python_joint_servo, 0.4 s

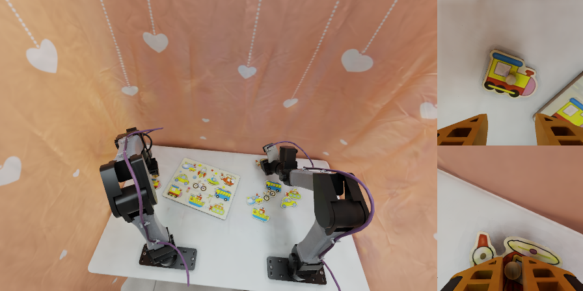R joints 7 102 47 12 -14 -15, 429 -136 51, 68 33 -65, 46 -89 3, 11. L joints 27 101 74 -63 0 5, 281 373 76, 0 -1 -100, 38 -92 1, 33. Camera -109 62 811, 63 3 -78, 9 -100 3
right.servo_j([0.120, 1.781, 0.823, 0.216, -0.253, -0.264])
right.gripper.move(0.011)
left.servo_j([0.477, 1.766, 1.286, -1.091, 0.005, 0.082])
left.gripper.move(0.033)

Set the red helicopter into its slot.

right.servo_j([0.377, 1.729, 0.782, 0.251, 0.083, 0.048])
right.gripper.move(0.000)
left.gripper.move(0.034)
